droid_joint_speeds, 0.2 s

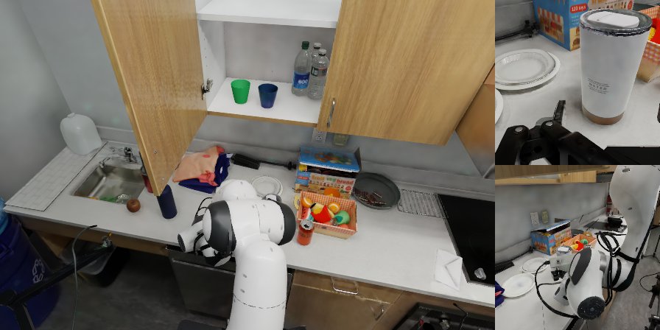R joints 5 37 28 -122 -110 102 -27, 615 132 112, 74 -60 -32, -63 -78 0, 88. Camera -143 -23 1122, 72 16 -67, 22 -98 0

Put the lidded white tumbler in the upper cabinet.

[0.04, 0.11, -0.02, 0.06, 0.00, -0.08, 0.04, 0.00]
